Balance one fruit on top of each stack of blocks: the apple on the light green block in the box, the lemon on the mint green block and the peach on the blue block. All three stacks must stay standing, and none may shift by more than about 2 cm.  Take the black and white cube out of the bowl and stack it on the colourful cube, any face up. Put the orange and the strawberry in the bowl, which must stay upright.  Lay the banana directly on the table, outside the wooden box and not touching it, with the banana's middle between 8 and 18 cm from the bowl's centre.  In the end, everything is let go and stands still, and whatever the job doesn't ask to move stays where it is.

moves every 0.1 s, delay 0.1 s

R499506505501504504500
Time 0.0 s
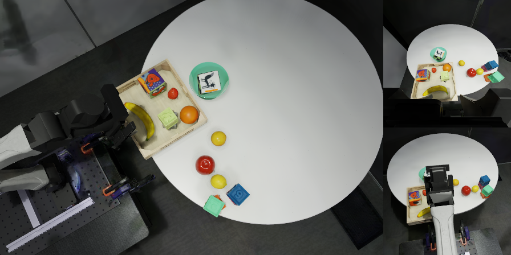C576 R451710307567565537548501412074

R498513510501507509500
R498522515501513514500
R495531518501517519500
R491538517499521521477
R489540515498524522477
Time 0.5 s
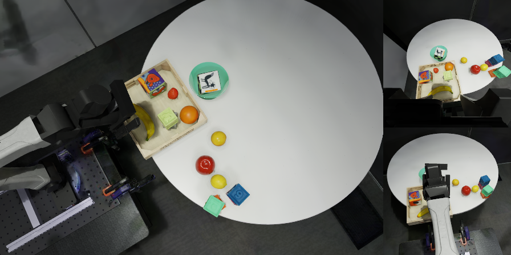C576 R451714313563570533538508408068

R488538515497526520488
R488538515496527518509
R487538514494529516500
R487539513493530514500
R487540513491530511500
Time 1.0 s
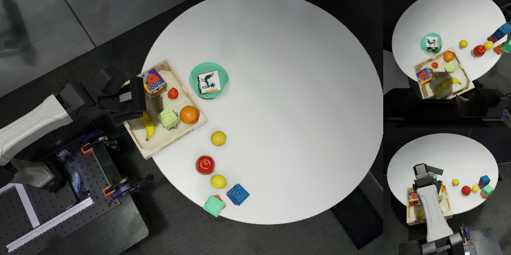C576 R448727323553583515510512401051

R487540512490531509500
R487541511489531506500
R487541511488531503500
R487541509487531499500
R488541509486530495500
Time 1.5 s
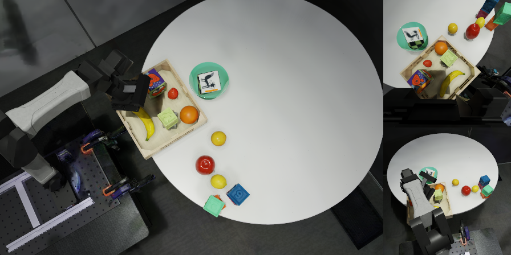C576 R444742333546588491476502403051

R488540507486529491500
R489538506486527488500
R493526500489520489500
R496523498491517488500
R497519496492515487500
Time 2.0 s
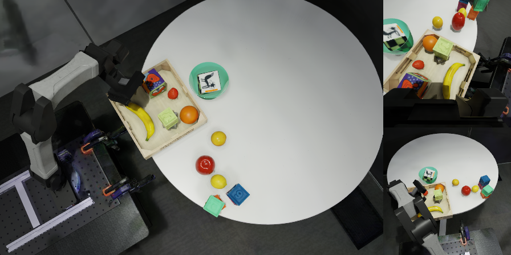C576 R439756340548581467450494414051

R498521499492513487500
R496520499492510489500
R497518497493507491500
R500514494494506492500
R502512493494504493500
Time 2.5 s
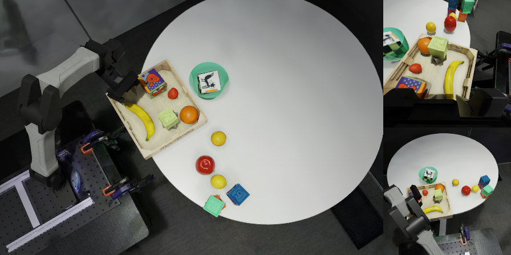C576 R438762342553573457438498421051

R501513494494503494500
R499515495494502495500
R498515496494502495500
R499514496494502495500
R499511495494501496500
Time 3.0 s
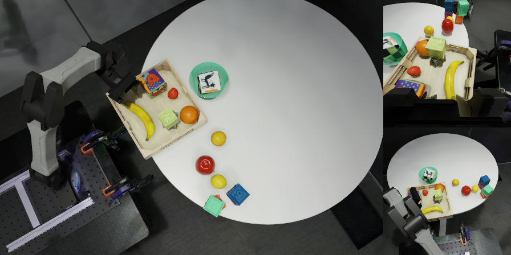C576 R439765342556569453435501424051

R499508494495501498500
R499506494495500499500
R498505494495500499500
R498505494495499499500
R498506493494499500500
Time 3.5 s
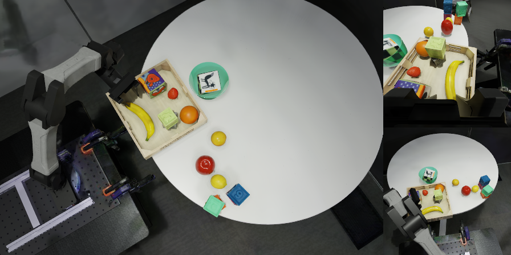C576 R440766342557567452434503425051

R497506494495499500500
R498505495496500501500
R499501498
hold
hold
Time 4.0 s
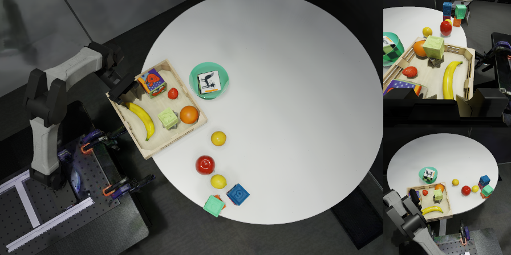C576 R439768341557565449434499425051

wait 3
R504506495
R509512490
R512518486
R513519485
R515516488
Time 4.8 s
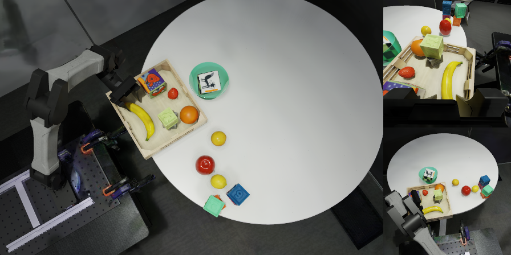C576 R440771338556565448434498425051

R511510494
R510508496
R508507496
R508507495
R508507493
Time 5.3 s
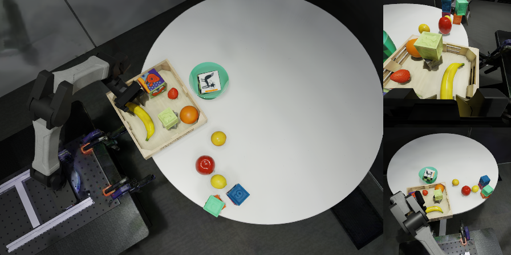C576 R443775336557565449434499425051

R508507493
R508507493
R507506494
R506505495
R504504495
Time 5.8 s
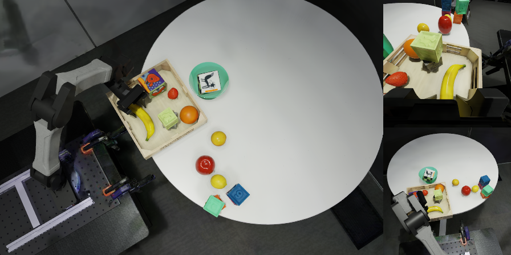C576 R445777334557565449434499425051

R502503495
R502503495
R502503495
R501502495
R501501495
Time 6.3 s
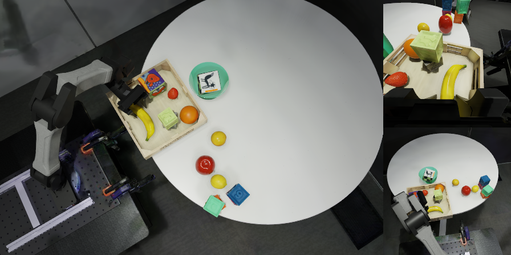C576 R445778334557565449434499425051

R501500497
hold
R501498502
R501497502
R500497502
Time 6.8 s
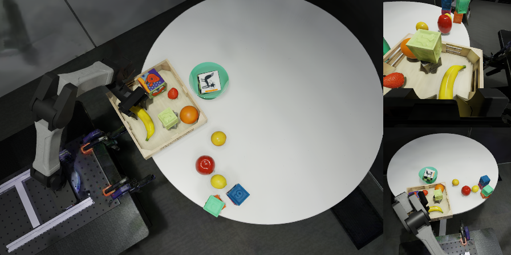C576 R446779333557565449434498425051

R500497501
R500497501
R500497501
R500498501
R500498501
R500498501
R500498501
R500498501
R500498501
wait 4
R500500500500500500495
R500500500500500500495
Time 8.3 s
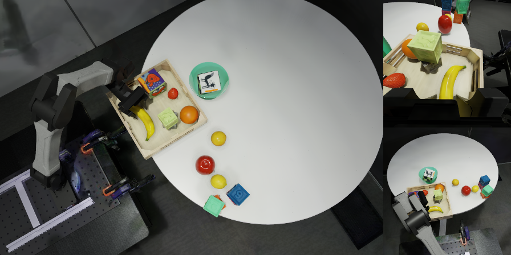C576 R446778333557565449434499425050

R500500500500500500490
R500500500500500500490
R500500500500500500495
R500500500500500500490
R500500500500500500495
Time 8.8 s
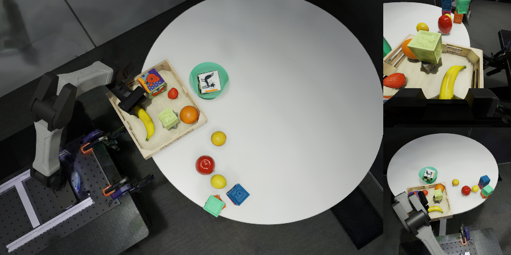C576 R446778333557565449434499425035

R500500500500500500490
R500500500500500500490
R500500500500500500495
R500500500500500500490
R500500500500500500495
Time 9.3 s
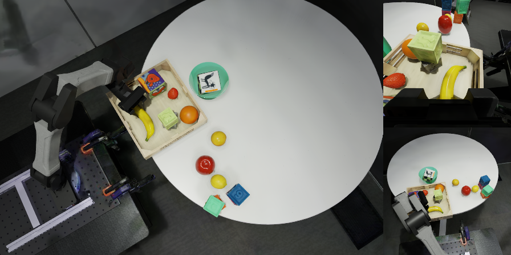C576 R446778333557565449434499425031

R500500500500500500495
R500500500500500500495
R500500500500500500505
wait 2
R504486505504500497500
R507472510508500495500
R507456512511499495500
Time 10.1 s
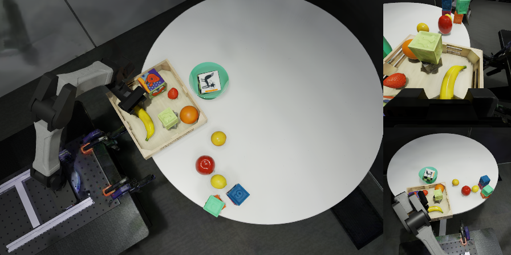C576 R446777334557565450434500425031

R506447510512499496500
R497444497509495504500
R489446484504492513500
R485449476501487520500
R485452474499483524500
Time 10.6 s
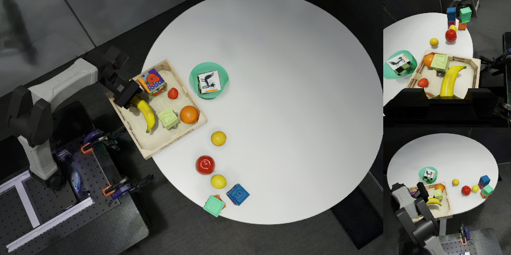C576 R448753335561570464437515424031

R490457481500479524500
R495459490501475522500
R503464497504472519500
R508468501505470516500
R517477505505469513500
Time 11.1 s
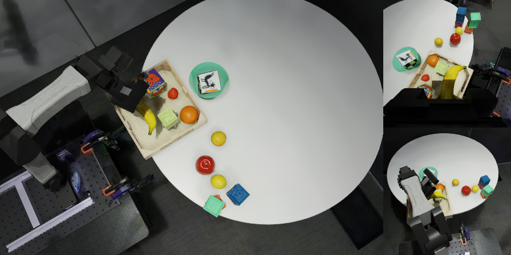C576 R450733328552583479453508412031

R523483508505468510500
R530491512505468506500
R537499516506468503500
R528507517504475503500
R531512518504476501500
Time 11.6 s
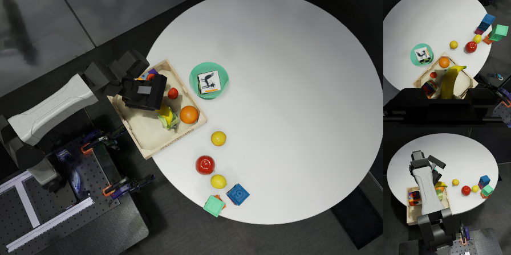C576 R462724328550586501481512403031

R536512518504476498500
R536510518505478497500
R542512516505479495500
R545514516505479493500
R546515517505479493500
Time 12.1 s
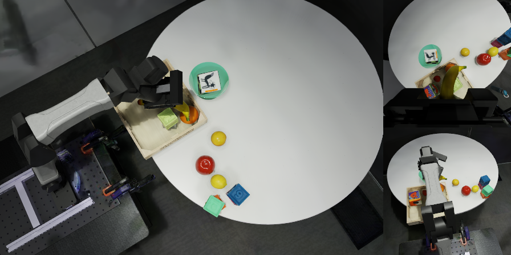C576 R473726330551585516504516401031

R548518517504480492500
R549519516504480491500
R550519515504480490500
R538516513503484492500
R539517513503485491500
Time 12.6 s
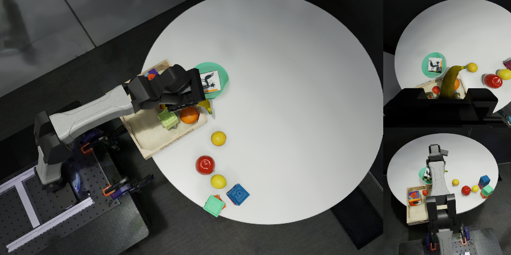C576 R489732332554579528524517405031

R540519513502485491500
R547523513503484490500
R539521510502487492500
R537526507501488492500
R538527508501487491500
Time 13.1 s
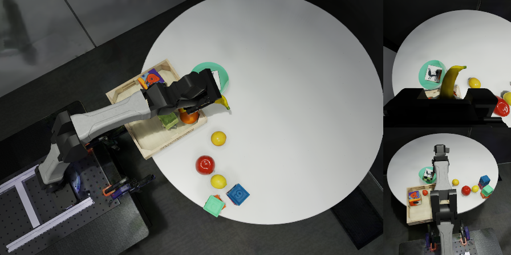C576 R503737333557574536538515409031

R544529511502486489500
R536526509502488491500
R535529507501489492500
R535531506501489491500
R540534508501488490500
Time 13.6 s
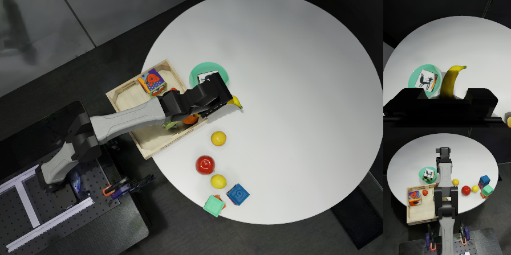C576 R514746334559569542549511414031

R532531506501490492500
R529535505501491493500
R526537504501491493500
R528538506501491492500
R523533506501492494500
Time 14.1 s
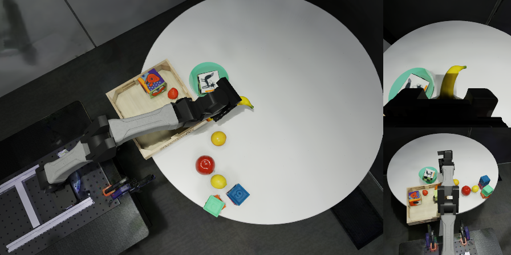C576 R525756334561564547557506418031

R515532505501494496500
R509529505501495497500
R507527505502496497500
R505530504502496498500
R501535503501497501500
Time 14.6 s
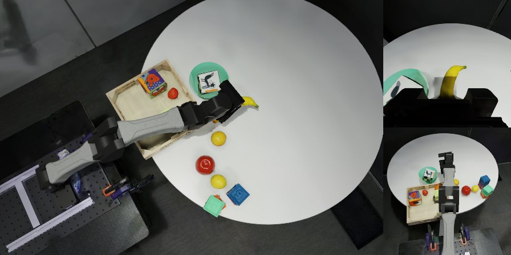C576 R530761335563560549560502420031

R499537501500497502500
R499536501500497502500
R499536501500497503500
R499536501500497503500
R498536501500497503500
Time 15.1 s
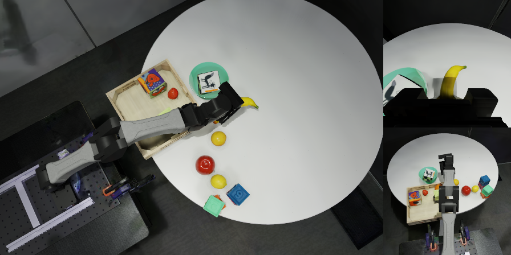C576 R530765335563559550560502420031

R499530501500497502500
R500525501
R499523501
R499524501500498502500
R498525501500498502500
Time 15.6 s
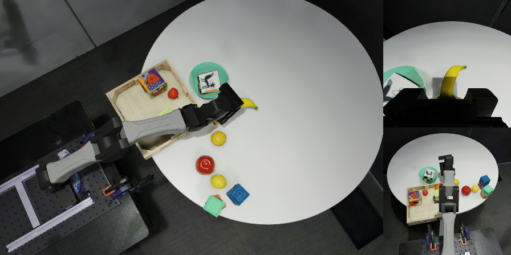C576 R530767335563559550561502420031

R498525500500498502500
R497523500500498502500
R497517499500498502500
R498508499
hold
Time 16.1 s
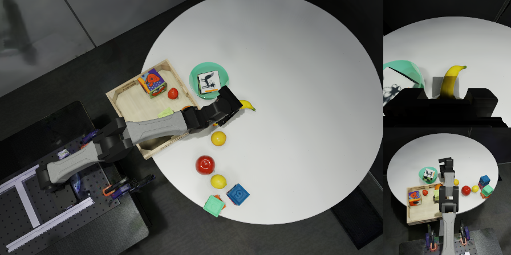C576 R529774335561561551562504422031

R502495501
R502494501
R501495501
R500496501
R500496501
R500496501
R500496501
R500496501
R500496501
R500496501
R500496500
R501496500
R501497500
R500497501
R501497500
R501501500
R502504500
R502507501
R502510501
R502513501
R502513501
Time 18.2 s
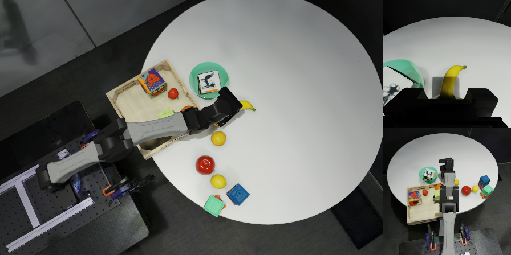C576 R530774335561560551562504422031

R501516500
R500519500
R500519500
R499520499
R498521499
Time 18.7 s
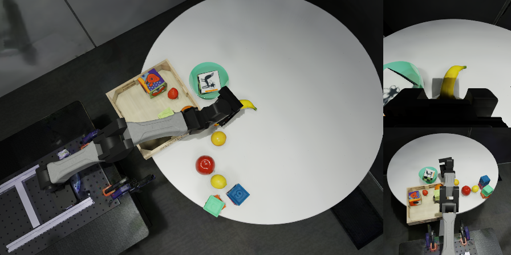C576 R531773335562559552562503422031

R498521499
R498521499
R498521499
R497520499499500503500
R498515499
R499506500
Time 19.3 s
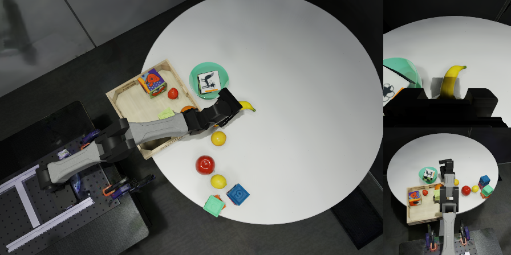C576 R530778335561560551562503422031

hold
hold
hold
hold
hold
hold
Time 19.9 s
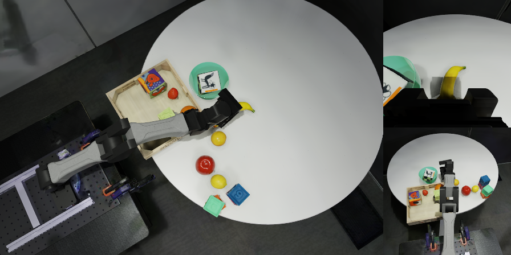C576 R530779335561560551562504422032

hold
hold
hold
hold
R500499500500500500525
R500499500500500500525
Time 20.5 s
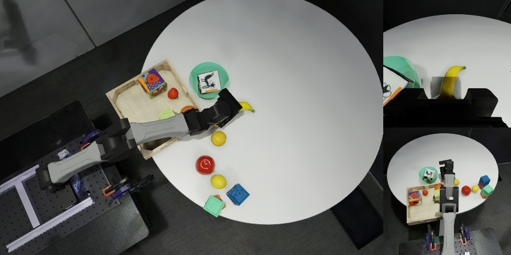C576 R530779335561560551562504422036

R500499500500500500516
hold
hold
hold
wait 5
R500477499501500498518
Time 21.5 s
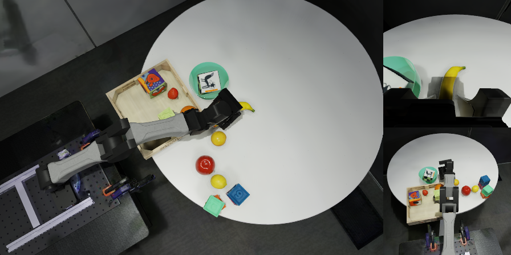C576 R530779335561560551562504422056

R501455498502500495518
R496438494502500495509
R493422491502500494500
R497430493502500493500
R493429491502501494500
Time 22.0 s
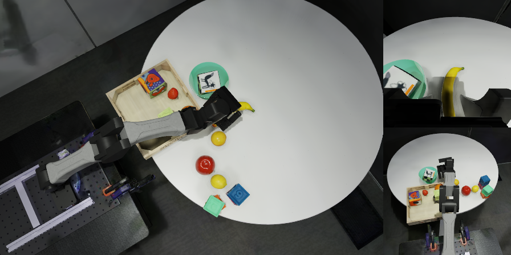C576 R528768334561560551562503422074

R484435487501501497500
R471440486500502500500
R466437489500504500500
R465441493499507500500
R466448496499509500500
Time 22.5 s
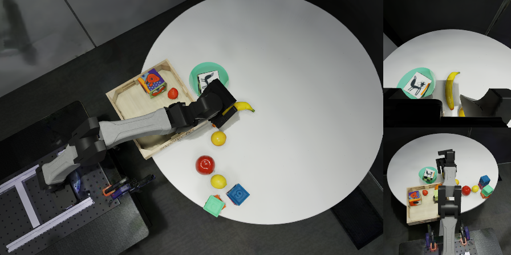C576 R521746331564557551561503421074

R474463509499514500500
R481477521499518500500
R497498526500518500500
R510511524500516499500
R523519520501515497500
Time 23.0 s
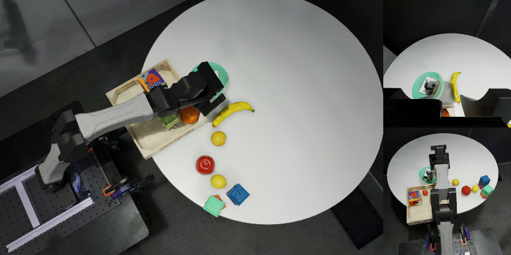C576 R513734339571557542551501414074

R527533515501514498500
R527536512501512498500
R525527512502510497500
R522516515502507495500
R519506517503506494500
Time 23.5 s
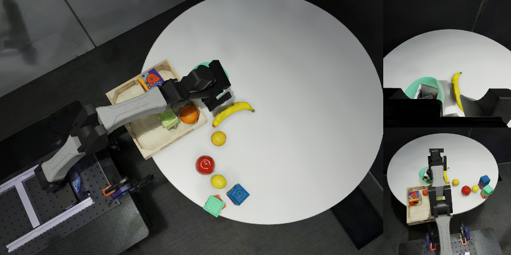C576 R521749344574559532539501408074

R517501516503505494500
R511504510502504496500
R507508505501503498500
R504511501
R504510501
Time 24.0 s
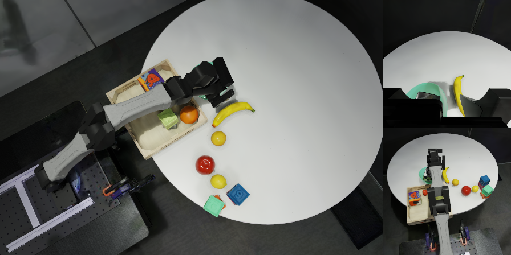C576 R525752348577556531536501407074

R503509502500502499500
R503510502
R503513501
R503512501
R503510502
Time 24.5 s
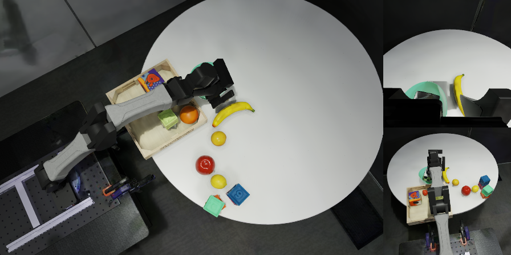C576 R525754348577557530536501407074

R502509501
R502510501
R501510501
R501510500
R500510500
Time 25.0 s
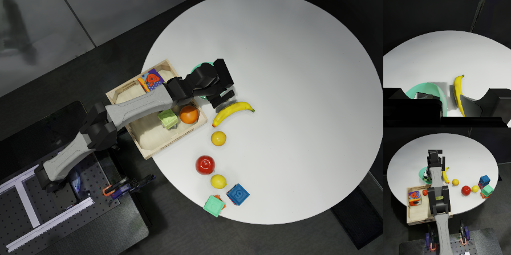C576 R526754348577556530536501407074

R500507501
R500503502
R500498502
R500495502
R501495501
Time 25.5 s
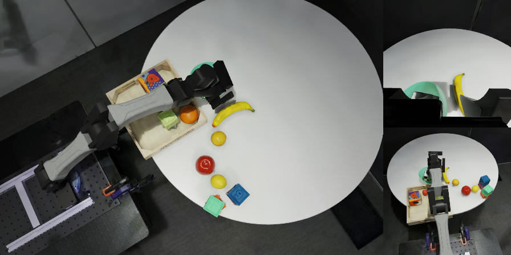C576 R525757348578556529535501406074

R500496499
R500496499
R500497499
R500497499
R500497499
R500497499
R500497499
R500496500
R501496500
R501496500
R501496500
R501496500
R501496500
R501496500
R498498504500499500500
R495500508
R493500511500498501500
R491500514500497501500
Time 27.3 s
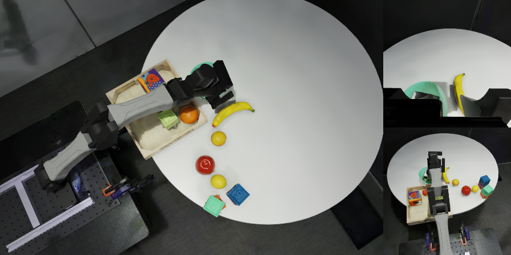C576 R525757349577556529535501406074

R489500516500497501500
R489500517500497501500
R489500516500497501500
R490500515500497501500
R490501514500497501500
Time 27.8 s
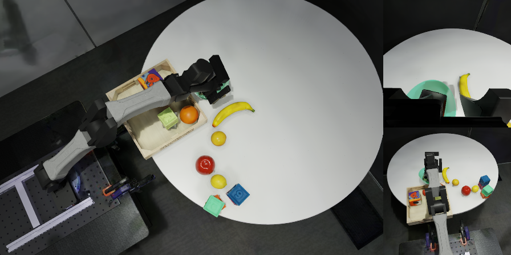C576 R522757354576556532538501408074

R490502514
R490503514499497501500
R490504513499497501500
R491505510
R492505509
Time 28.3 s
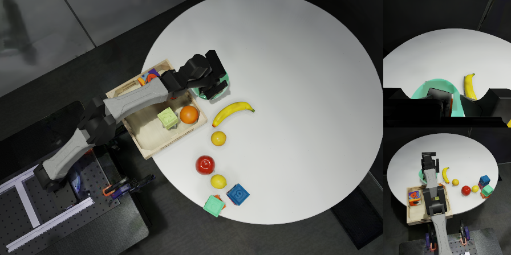C576 R519757358575556534541501409074

R492506508499498501500
R492507508
R492508508499498502500
R491509509499498502500
R493509507
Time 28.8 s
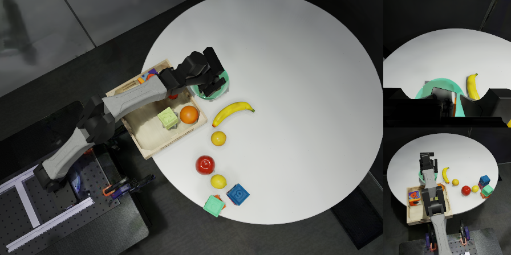C576 R518757361575556536542501409074

R494509505
R495509503
R496509502
R496509502
R496509502
R496509502
R496509502
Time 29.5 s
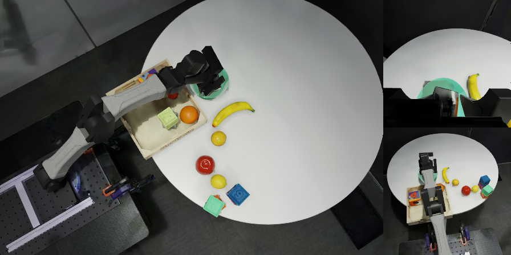C576 R517757362574556536543501410074

R497508501
R498508500
R499508499
R499507498
R500506499
